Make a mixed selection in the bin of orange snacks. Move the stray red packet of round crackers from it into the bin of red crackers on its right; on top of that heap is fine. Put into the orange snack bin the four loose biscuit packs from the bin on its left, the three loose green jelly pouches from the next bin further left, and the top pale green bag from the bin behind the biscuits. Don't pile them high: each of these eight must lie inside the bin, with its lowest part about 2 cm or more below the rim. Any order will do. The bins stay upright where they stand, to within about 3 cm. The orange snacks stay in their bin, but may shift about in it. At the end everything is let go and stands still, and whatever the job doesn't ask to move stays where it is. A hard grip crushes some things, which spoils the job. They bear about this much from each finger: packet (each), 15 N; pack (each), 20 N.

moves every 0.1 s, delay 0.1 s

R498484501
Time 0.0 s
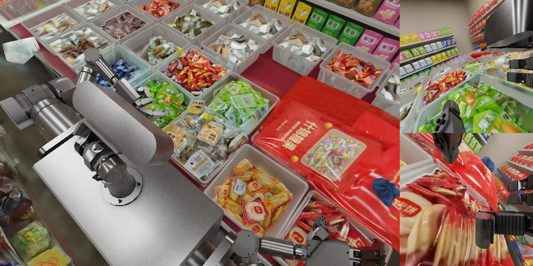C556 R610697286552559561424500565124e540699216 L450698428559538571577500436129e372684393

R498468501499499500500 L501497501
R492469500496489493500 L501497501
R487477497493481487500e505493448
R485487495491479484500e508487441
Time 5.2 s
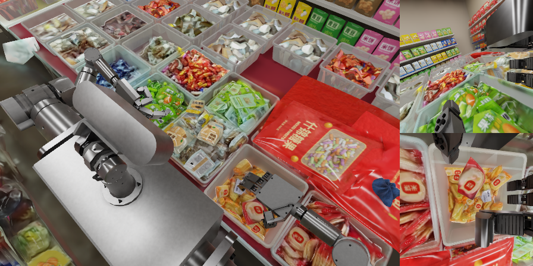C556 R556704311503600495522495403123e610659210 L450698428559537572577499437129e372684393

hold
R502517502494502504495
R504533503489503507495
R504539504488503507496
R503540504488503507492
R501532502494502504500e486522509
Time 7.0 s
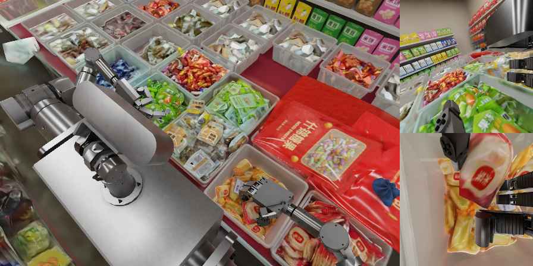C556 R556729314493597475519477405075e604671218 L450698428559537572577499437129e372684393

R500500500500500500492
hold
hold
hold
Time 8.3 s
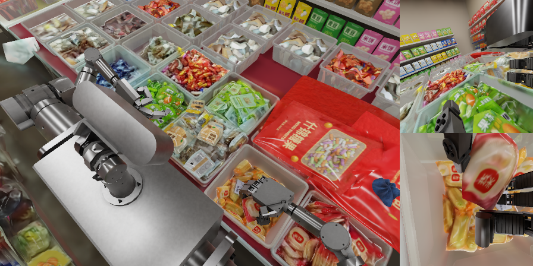C556 R555724314492596475519477405064e606668218 L450698428559537572577499437129e372684393

R502459501e510485498
R501453501
R502458501
R502465500
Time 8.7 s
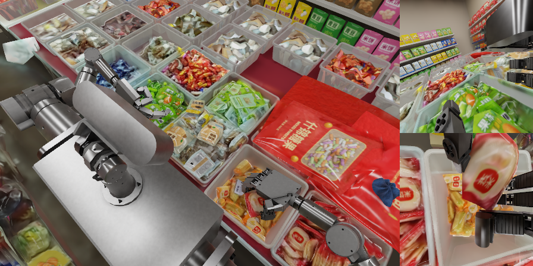C556 R555705314492597476520478405064e610661217 L450698428559537572577499437129e372684393

R501482500e501497500
R502496501e497505499
hold
hold
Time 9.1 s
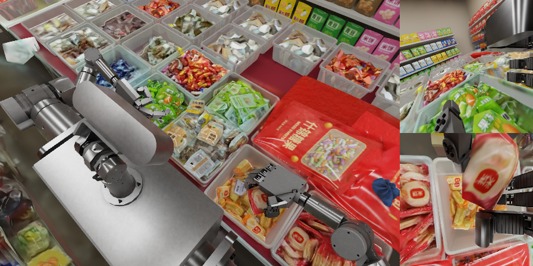C556 R556701314493597476519478404064e611658216 L450698428559537572577499437129e372684393

hold
R514500495501502500500
R529501491502503499500
R544500488503506499500
R552498486505508499500
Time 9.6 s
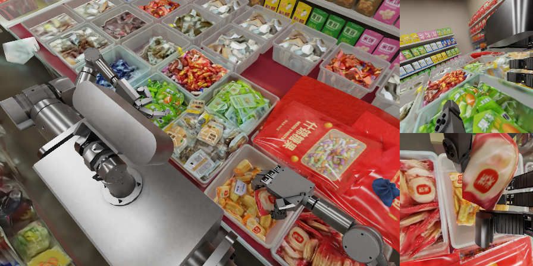C556 R567701312494598481514482403064e611658211 L450698428559537572577499437129e372684393

R556495486505507498500
R557492486504506497500
R549498483506506496500
R540506479508506496500
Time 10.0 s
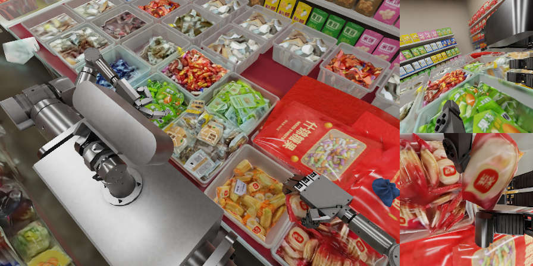C556 R591699306498600491503491401064e607658200 L450698428559537572577499437129e372684393

R537515476507507498500
R539520477506509499500
R530521484503506501500
R521519491
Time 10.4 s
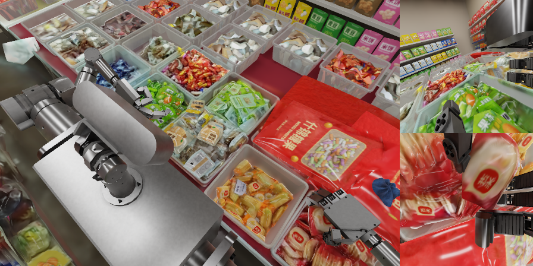C556 R607707297500600497493497400064e600663193 L450698428559537572577499437129e372684393

R512515496
R505514499
R502507499501500500519
R501500499501500500519
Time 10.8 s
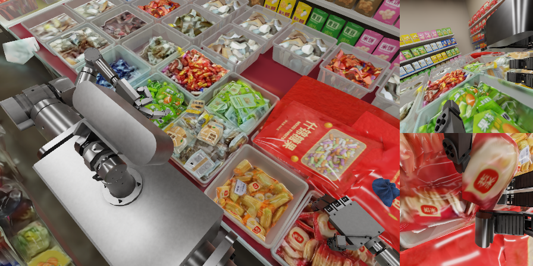C556 R611712296500600498493498400072e599666195 L450698428559537572577499437129e372684393

R503498498500500500530
R505498497500500500523
R503499498500500500512
hold
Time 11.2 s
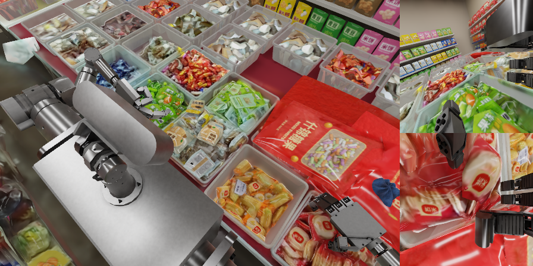C556 R611711296499600499493499400099e598666195 L450698428559537572577499437129e372684393

hold
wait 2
R500488500
R501475499
R509462492
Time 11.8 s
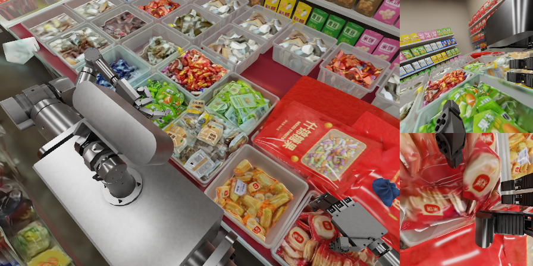C556 R611707295499600498493498400101e600664194 L450698428559537572577499437129e372684393

R516455486
R522463481
R525474478
R522485480
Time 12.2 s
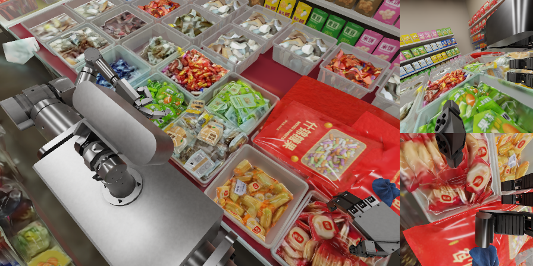C556 R620692288499600499493499400101e603657191 L450698428559537572577499437129e372684393

R517491484
R509496492
R502499498
hold
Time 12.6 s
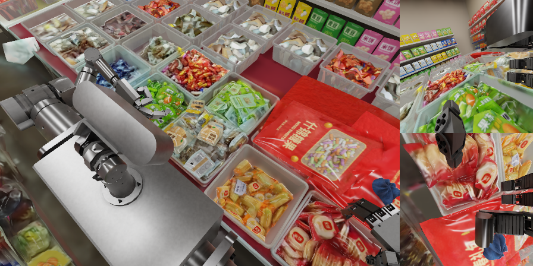C556 R625690284499600499493499400101e604654191 L450698428559537572577499437129e372684394

hold
L498487502500500500495
L497474504500500500495
L495482507494495504500e487484514
L492495509488491509500e481483512
